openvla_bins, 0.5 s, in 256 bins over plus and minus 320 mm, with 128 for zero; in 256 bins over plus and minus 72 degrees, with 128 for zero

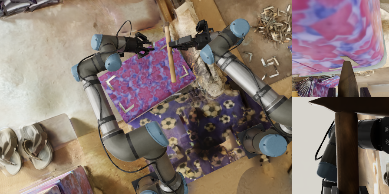R 117 -240 1099, -99 11 1, 2 13 99, 24. L 30 -269 1258, 82 -6 57, -12 -99 6, 30. Camera 1498, -1 -7 -100

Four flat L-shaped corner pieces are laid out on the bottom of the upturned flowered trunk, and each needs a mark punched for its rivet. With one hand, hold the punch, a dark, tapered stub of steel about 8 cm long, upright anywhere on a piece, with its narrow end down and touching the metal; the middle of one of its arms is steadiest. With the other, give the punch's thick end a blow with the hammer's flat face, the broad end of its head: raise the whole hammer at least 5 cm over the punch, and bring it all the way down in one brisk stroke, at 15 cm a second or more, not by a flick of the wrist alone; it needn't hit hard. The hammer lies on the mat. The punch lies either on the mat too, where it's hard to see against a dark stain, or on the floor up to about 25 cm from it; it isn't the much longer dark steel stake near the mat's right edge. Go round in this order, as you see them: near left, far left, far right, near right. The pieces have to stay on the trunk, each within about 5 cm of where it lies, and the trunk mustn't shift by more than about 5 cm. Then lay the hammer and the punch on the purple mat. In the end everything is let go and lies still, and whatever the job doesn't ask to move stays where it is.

128 128 128 128 128 128 0 142 123 129 128 129 131 0
